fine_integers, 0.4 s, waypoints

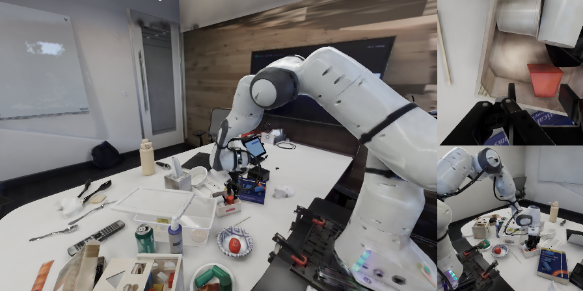R 553 -120 67, -3 -5 -100, 97 -24 -2, 53. Camera 78 553 654, 62 -71 -34, -75 -67 3
55328,-12016,6702,24618,19252,-857,5336

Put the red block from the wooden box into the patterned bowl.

56399,-12258,5541,24603,19055,-569,5287
